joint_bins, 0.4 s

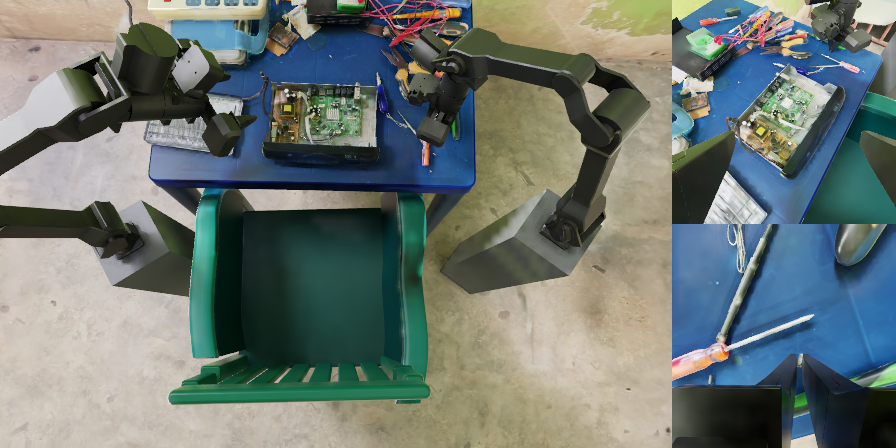R joints -7 114 80 -57 0 -18, 259 -228 23, -2 -1 -100, 88 -47 -1, 3. L joints 1 71 73 -44 1 1, 186 173 268, 38 -64 -67, -86 -51 -1, 86. Camera -176 10 897, 22 0 -98, -2 -100 -1

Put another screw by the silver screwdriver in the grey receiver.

131 130 134 128 126 125 5 128 128 128 128 128 128 255
